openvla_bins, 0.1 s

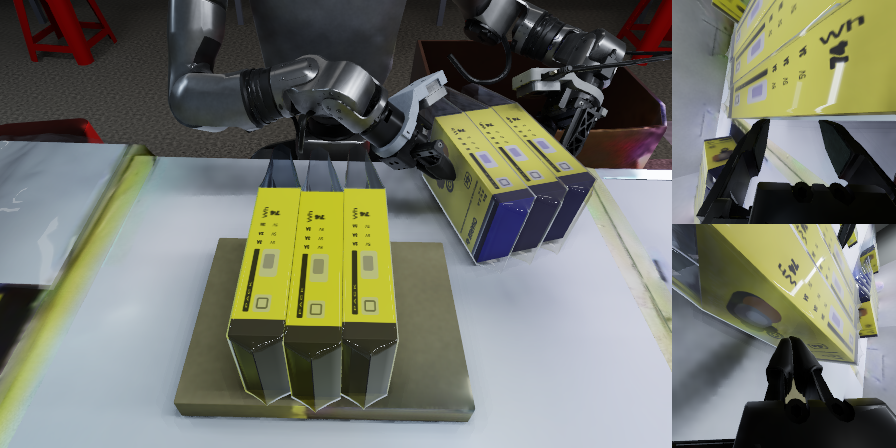R 142 -63 555, 77 45 45, 49 2 -87, 0. L 284 -84 588, -44 90 -6, -19 -3 98, 54. Camera 433, 0 -69 -72

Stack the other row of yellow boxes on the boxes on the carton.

128 128 127 128 127 129 0 128 127 127 128 127 128 171
